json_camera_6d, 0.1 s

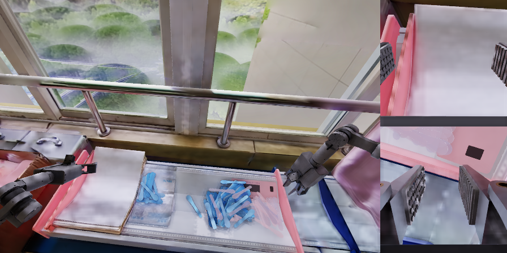R 431 270 786, -8 71 70, -22 -70 68, 31. L -437 158 756, 0 0 100, 100 5 0, 81. Base. Camera 808, 3 -72 -69
{"right": {"position": [0.431, 0.270, 0.786], "rotation": [-0.973, 0.094, -0.211, -0.215, -0.696, 0.685], "gripper": 0.031}, "left": {"position": [-0.437, 0.158, 0.756], "rotation": [0.052, -0.999, 0.004, 0.999, 0.052, -0.005], "gripper": 0.081}, "base": [0.000, 0.000, 0.000]}

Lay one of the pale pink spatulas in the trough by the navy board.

{"right": {"position": [0.419, 0.268, 0.787], "rotation": [-0.965, 0.110, -0.236, -0.245, -0.693, 0.678], "gripper": 0.032}, "left": {"position": [-0.437, 0.158, 0.756], "rotation": [0.052, -0.999, 0.004, 0.999, 0.052, -0.004], "gripper": 0.081}, "base": [0.000, 0.000, 0.000]}
